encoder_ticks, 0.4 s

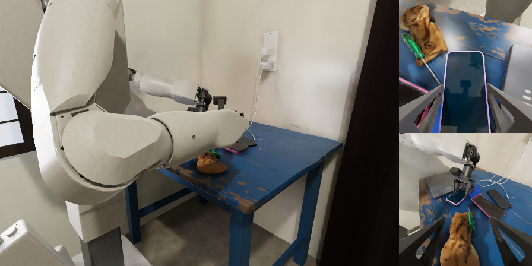R joints 34 -42 -8 118 -26 -6 45, 391 -237 151, 50 81 -32, 85 -53 0, 88. L joints 49 23 -75 -72 1 -24 90, 482 -22 41, -56 -28 -78, -41 91 -3, 82. Camera -229 -824 411, 64 70 -31, 74 -68 0
2435,1570,1953,3389,1753,1978,2556,88,2611,2305,1200,1230,2059,1775,3068,82

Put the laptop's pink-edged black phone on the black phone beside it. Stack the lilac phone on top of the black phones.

2435,1570,1951,3388,1756,1981,2554,90,2643,2308,1156,1236,2086,1771,3043,90
